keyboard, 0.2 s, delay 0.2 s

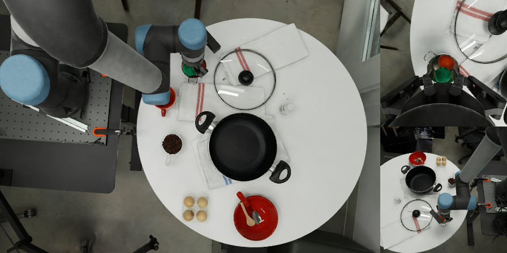R 8 980 304, 1 100 0, 64 -1 -77, 56. Camera 1058, 0 100 8, 100 0 0

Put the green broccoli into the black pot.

> f2
